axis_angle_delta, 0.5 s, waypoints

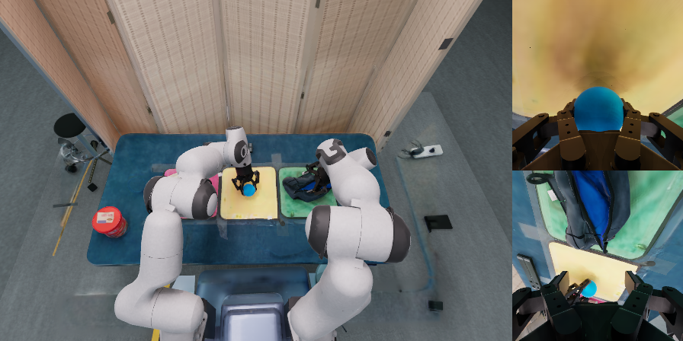R 510 -266 169, 15 53 -84, -96 -14 -26, 70. L 540 -3 40, -47 -18 -86, 37 -93 -1, 49. Camera -93 -24 1251, 53 -1 -85, -1 -100 1

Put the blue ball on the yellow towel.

right gripper: 7.0
left position: 0.1 -0.2 -1.4; rotation: -0.42 -0.67 -0.62 0.3; gripper: 4.9
